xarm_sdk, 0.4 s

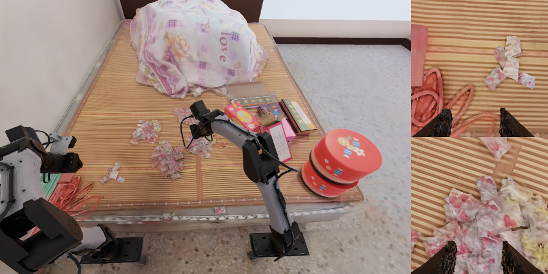R 488 -10 85, 46 20 -87, 32 -94 -4, 39. L 259 458 182, 42 1 -91, 3 -100 0, 39. Camera -102 -9 801, 62 -4 -78, -3 -100 2
right.set_servo_cartesian([487.9, -10.2, 85.4, -177.2, -29.7, 17.6])
right.set_gripper_position(354)
left.set_servo_cartesian([259.0, 457.9, 182.2, 179.7, -24.7, 1.9])
left.set_gripper_position(354)

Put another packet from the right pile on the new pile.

right.set_servo_cartesian([477.9, -20.0, 83.7, -177.4, -26.8, 16.1])
right.set_gripper_position(355)
left.set_servo_cartesian([258.7, 457.8, 182.2, 179.7, -24.6, 2.0])
